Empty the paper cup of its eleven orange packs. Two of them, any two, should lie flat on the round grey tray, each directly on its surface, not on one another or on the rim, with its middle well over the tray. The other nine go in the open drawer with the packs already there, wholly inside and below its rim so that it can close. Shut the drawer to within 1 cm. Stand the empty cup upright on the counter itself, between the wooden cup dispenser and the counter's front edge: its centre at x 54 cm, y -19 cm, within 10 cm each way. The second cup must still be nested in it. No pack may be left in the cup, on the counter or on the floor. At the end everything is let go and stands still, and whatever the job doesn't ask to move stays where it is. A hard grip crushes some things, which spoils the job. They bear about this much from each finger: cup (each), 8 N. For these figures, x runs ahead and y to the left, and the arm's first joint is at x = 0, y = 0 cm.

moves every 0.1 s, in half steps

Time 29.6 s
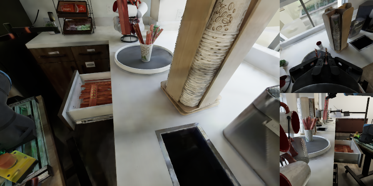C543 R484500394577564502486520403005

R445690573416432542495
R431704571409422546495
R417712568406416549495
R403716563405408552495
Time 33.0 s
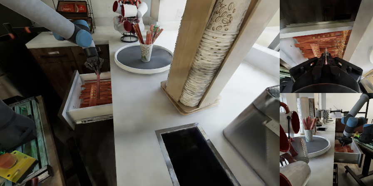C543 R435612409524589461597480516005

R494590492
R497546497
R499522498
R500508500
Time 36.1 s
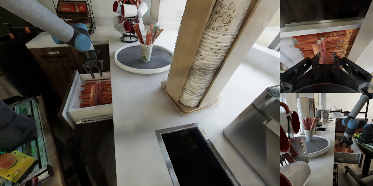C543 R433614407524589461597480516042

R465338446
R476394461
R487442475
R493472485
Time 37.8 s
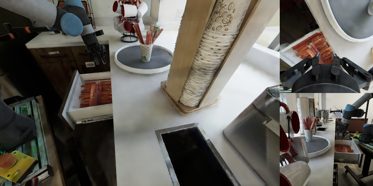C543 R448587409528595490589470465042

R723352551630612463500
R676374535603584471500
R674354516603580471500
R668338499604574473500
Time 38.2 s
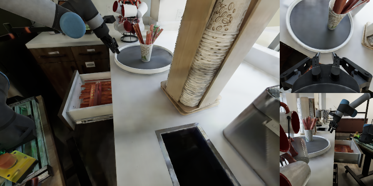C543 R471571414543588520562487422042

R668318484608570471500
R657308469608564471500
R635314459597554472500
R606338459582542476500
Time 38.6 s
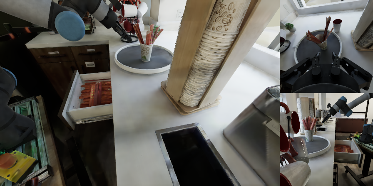C543 R491550411561568540538519409042

R574376465562528481500
R546418475541516488500
R525452487523508492500
R513476494512504497500
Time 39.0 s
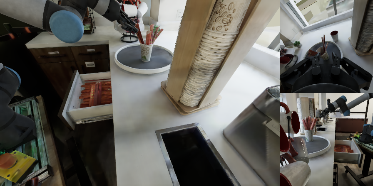C543 R498538407569556546531535412042

R506488499505502498500
R503494501
R501496502
hold
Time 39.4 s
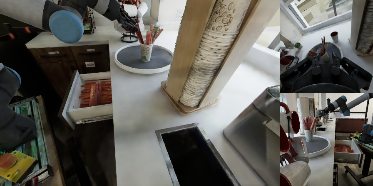C543 R498537407570554547531536412042

hold
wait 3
R503504503
R518506510503500497500
R535510519508500490500
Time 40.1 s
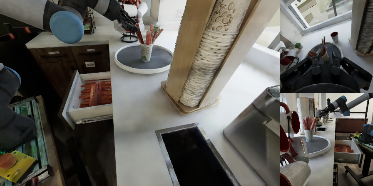C543 R499537407570554547531536412042

R553514531512500483500
R568520539517498475500
R577528544522498470500
R579536548524498465500
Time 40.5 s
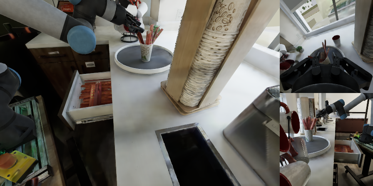C543 R506539411574544550535539415042

R574542548526498464500
R565548543525496463500
R553552540524496465500
R539552533523496468500
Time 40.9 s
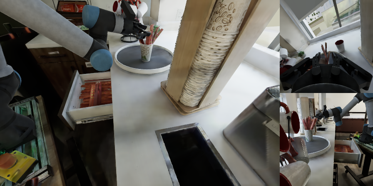C543 R514545417579527555542542419042

R527548525518496472500
R517538519515498480500
R509526511509498487500
R505516506506498493500
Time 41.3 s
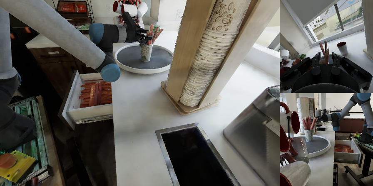C543 R517549419581516557547543423042

R502508505
R502504504
R503502501
hold
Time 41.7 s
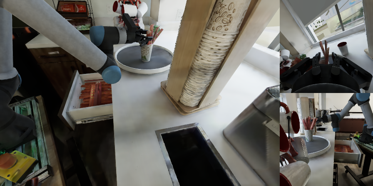C543 R517550419580514558548543424042

hold
hold
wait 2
R500500500500502500460
R500498500500500500460
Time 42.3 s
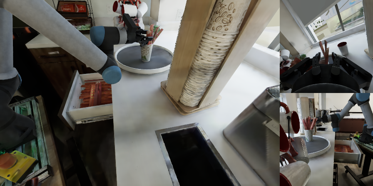C543 R517550419580514558548543423042

R500498500500500500460
hold
R500498500500500500469
R499498498500500500484
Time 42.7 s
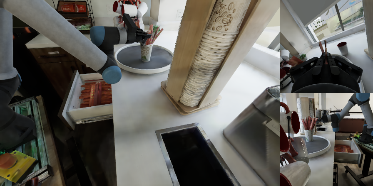C543 R517550419580514558548543423005

R499496498
hold
R498490495
R498482490
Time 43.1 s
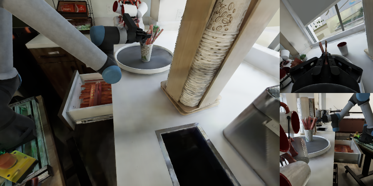C543 R517550419580514558548543423005

R498476486
R497472484
R499470483
R498470481
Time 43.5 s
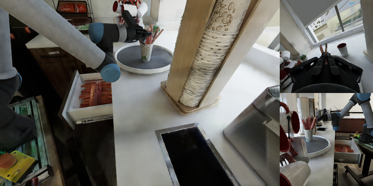C543 R517547418580514558548543423005

R498478486
R498486490
R498492495
R498498496
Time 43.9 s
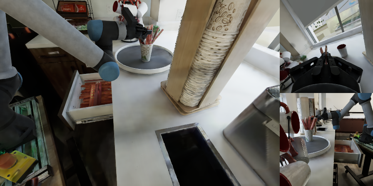C543 R517544416580514558548543423005

hold
hold
hold
hold
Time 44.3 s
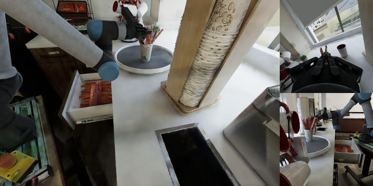C543 R517544416580514558548543423005

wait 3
R499486494
R497446475
R489390446
R472328414
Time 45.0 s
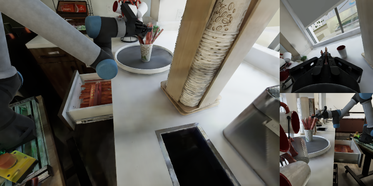C543 R517538413580514558548543423005

R449280387
R453318405
R428306394
R406308393
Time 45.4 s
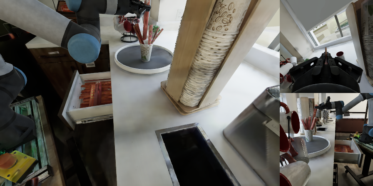C543 R511515401580514558548543423005

R385310391
R381328400
R397368423
R427414450
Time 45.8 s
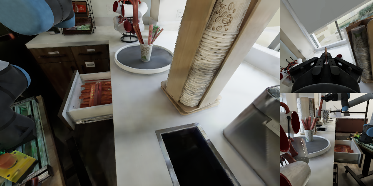C543 R498494389580514558548543423005

R455452472
R476476487
R489490494
R494496496
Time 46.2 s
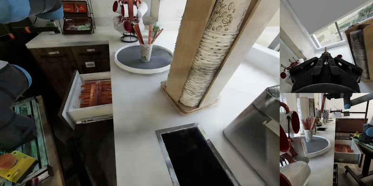C543 R494489386580514558548543423005

hold
hold
hold
hold
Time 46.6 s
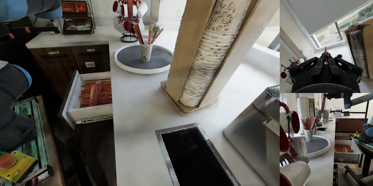C543 R494489386580514558548543423005

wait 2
R501504502
R504514505505502506496
R508530512511504515496
R511552519519506527496
R512576527526510539496
R513598534534512551496
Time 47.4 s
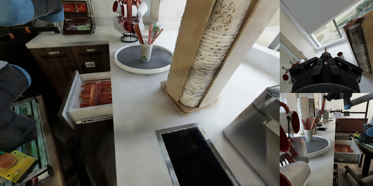C543 R494493387580516557543550425005

R514618540540516559496
R512636545545520565496
R507650550547524571496
R500662553547528575496
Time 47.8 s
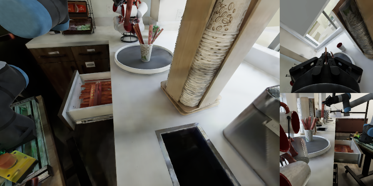C543 R496507392579527556523571433005

R492672554548532577496
R484676553547536580496
R477678552544538579496
R469676549541540576496
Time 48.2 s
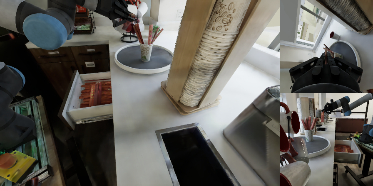C543 R495529399574543551485586451005

R463670545536542571496
R459662540531542565496
R459648536528540558496
R459634530523538551496
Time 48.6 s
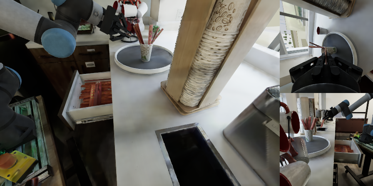C543 R491546403570554547457584466005

R463614525520534544496
R467594519514528535496
R475570513510520526496
R484546509506512517496
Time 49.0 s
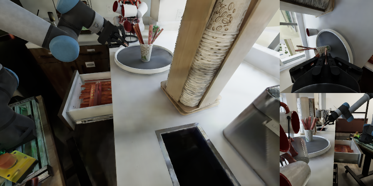C543 R486560406565563542439576480005

R492528506502508510496
R495518504502504504496
R497512503
R498508501
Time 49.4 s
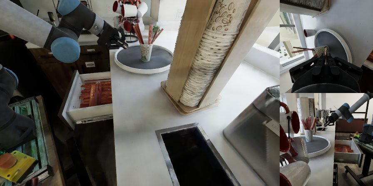C543 R485562407564564541436575483005

R498506501
hold
hold
hold
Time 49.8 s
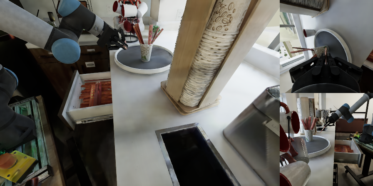C543 R485563407564564541436575483005

R506508508502502504496
R519534533505512515496
R532570567510524526496
R542608599513538538496
R543638621514548542496
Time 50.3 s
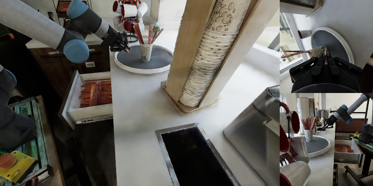C543 R488571413561569538428569491005

R537646626512550541496
R526628607510542533496
R517590576505530522496
R510554546504518514496
